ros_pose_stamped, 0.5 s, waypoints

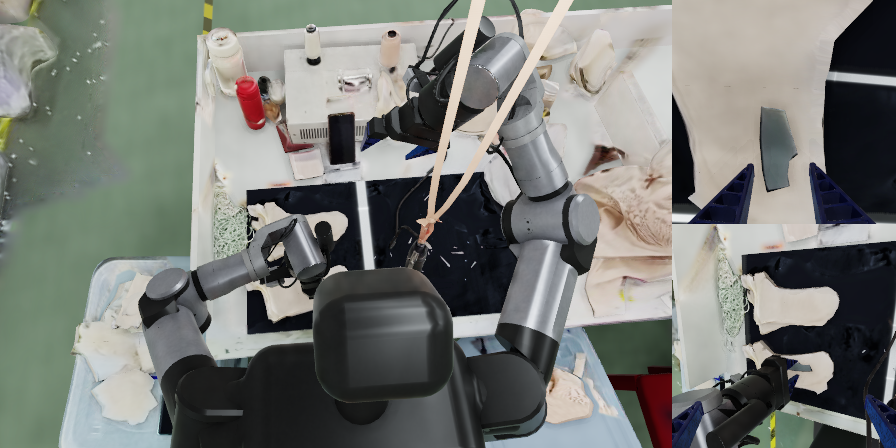R 462 -100 421, 17 47 -86, 3 -88 -48, 103. L 324 68 40, 1 -1 -100, 99 11 1, 38. Camera -27 24 1214, 40 -2 -92, -8 -100 -2
right_pose: {position: {x: 0.4621, y: -0.1005, z: 0.4209}, orientation: {x: -0.966, y: 0.004, z: -0.085, w: 0.246}}
right_gripper: {position: 0.1034}
left_pose: {position: {x: 0.3239, y: 0.0676, z: 0.0405}, orientation: {x: 0.669, y: 0.744, z: 0.001, w: 0.006}}
left_gripper: {position: 0.0379}

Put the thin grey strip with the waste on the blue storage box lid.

right_pose: {position: {x: 0.4621, y: -0.1003, z: 0.4210}, orientation: {x: -0.966, y: 0.004, z: -0.085, w: 0.246}}
left_pose: {position: {x: 0.3232, y: 0.0673, z: 0.0237}, orientation: {x: 0.668, y: 0.744, z: 0.002, w: 0.006}}
left_gripper: {position: 0.0383}
